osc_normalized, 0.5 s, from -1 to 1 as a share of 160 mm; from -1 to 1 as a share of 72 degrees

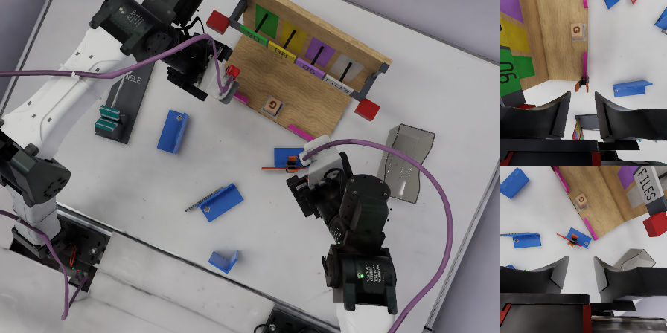R 341 -154 164, 49 48 -72, 77 -63 10, 54. L 451 120 129, 5 -55 -83, -98 13 -15, 52. Camera 288 -41 865, 3 1 -100, 39 -92 0

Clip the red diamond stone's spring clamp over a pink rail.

[0.054, 0.129, -0.100, -0.141, 0.054, 0.441, -0.19, -0.001, -0.002, 0.001, 0.000, 0.000, 0.000, -0.14]
